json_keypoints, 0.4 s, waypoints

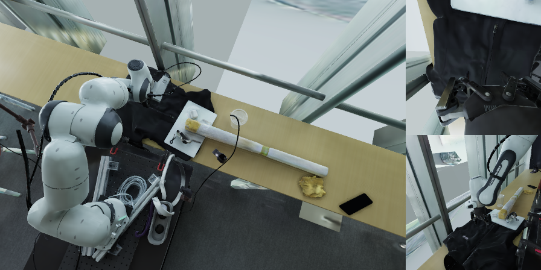R 623 91 106, -2 -1 -100, -100 -4 2, 88. Camera 229 -366 1270, 25 9 -96, 36 -93 0
{"arm": {"points": [625.7, 91.5, 226.2, 677.2, 92.8, 105.1, 569.3, 88.3, 107.4]}}

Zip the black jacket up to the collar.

{"arm": {"points": [573.0, -28.5, 246.7, 626.4, -29.2, 126.4, 518.4, -27.4, 126.9]}}
